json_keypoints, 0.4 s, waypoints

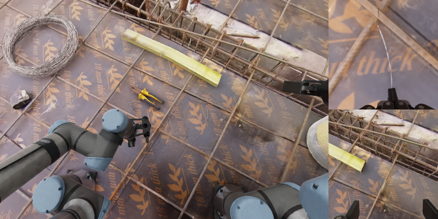R 375 -404 428, 49 0 -87, 1 -100 1, 88. L 253 118 41, 0 0 -100, -97 -22 0, 1. Camera 141 -62 877, 29 5 -96, 9 -100 -3
{"right": {"points": [316.4, -403.9, 532.8, 375.1, -350.7, 427.8, 375.9, -458.3, 428.9]}, "left": {"points": [253.2, 118.6, 160.8, 243.1, 116.1, 40.8, 263.4, 120.7, 40.8]}}

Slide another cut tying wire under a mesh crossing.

{"left": {"points": [252.6, 114.4, 135.7, 242.7, 111.9, 15.7, 262.3, 116.5, 15.7]}}
